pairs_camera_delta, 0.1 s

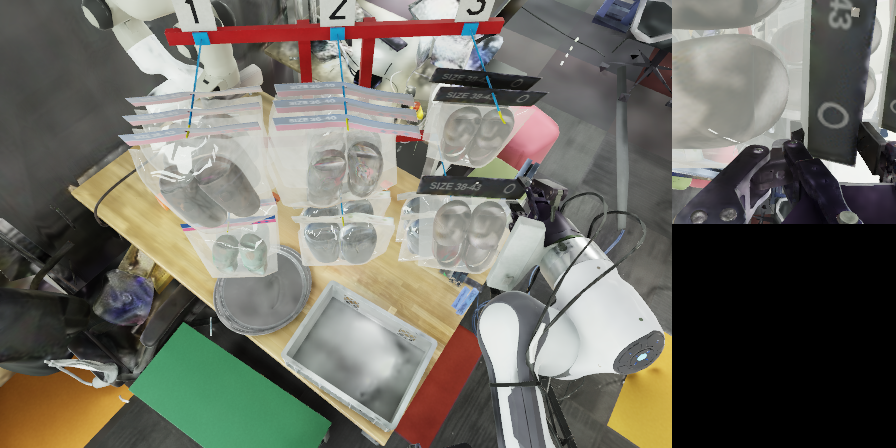R 335 -58 784, -12 -64 76, 15 -77 -63, 44. Camera 1439, 1 -50 -86

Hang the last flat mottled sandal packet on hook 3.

position x=+32 y=-31 z=-18 rotation rx=+3.9 ry=+1.9 rz=+3.3 grip=-41
